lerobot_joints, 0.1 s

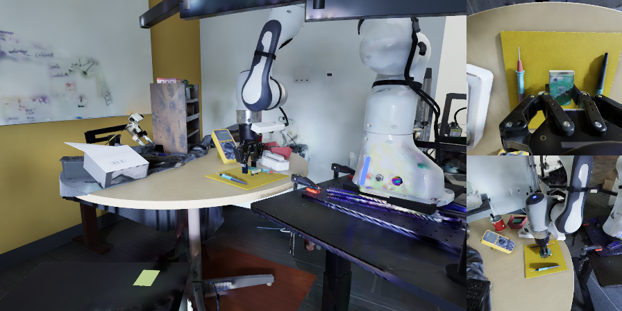R joints 7 24 2 -145 -7 167 9, 440 80 28, -1 -1 -100, -9 100 -1, 43. Camera -335 761 304, 77 -60 -21, -62 -79 -1
{"j1.pos": 6.8, "j2.pos": 23.8, "j3.pos": 2.4, "j4.pos": -144.6, "j5.pos": -7.1, "j6.pos": 167.3, "j7.pos": 9.2, "grip.pos": 49}

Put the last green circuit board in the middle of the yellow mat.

{"j1.pos": 6.4, "j2.pos": 25.8, "j3.pos": 2.9, "j4.pos": -142.6, "j5.pos": -6.6, "j6.pos": 167.6, "j7.pos": 9.0, "grip.pos": 2}
